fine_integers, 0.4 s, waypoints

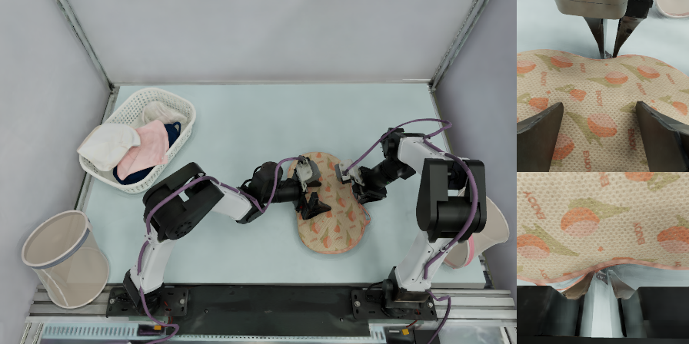R 288 -257 31, -8 53 -84, 100 7 -5, 14. L 280 -145 69, 21 -96 -20, -97 -23 10, 77. Camera -174 1 963, 51 3 -86, 2 -100 -2
28780,-25695,3131,-18196,-19258,-4743,1403,28020,-14520,6947,15696,-11360,11777,7750

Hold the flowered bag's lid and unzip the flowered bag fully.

29499,-25764,3031,-18235,-19418,-5084,1289,27163,-13635,4230,16464,-11641,10977,7801
